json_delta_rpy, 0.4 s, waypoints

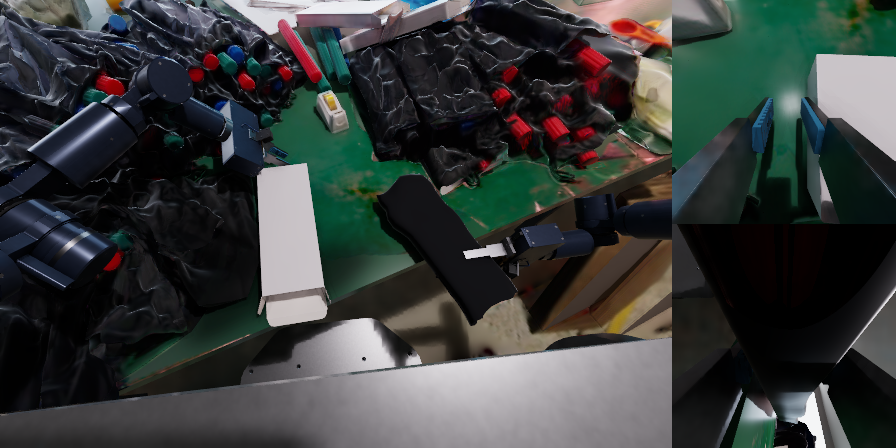R 341 -308 33, -4 100 -1, 1 1 100, 38. L 647 74 36, 8 -65 -76, -99 -12 0, 26. Base. Head -6 63. Camera 154 -7 619, 45 -5 -89, -10 -99 0

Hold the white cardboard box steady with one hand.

{"right": {"position": {"x": -119.5, "y": 79.7, "z": 5.4}, "rotation": {"roll": 0.5, "pitch": -1.3, "yaw": -8.2}, "grip": 0.00}, "left": {"rotation": {"roll": 0.0, "pitch": -0.1, "yaw": 0.1}, "grip": 0.28}}
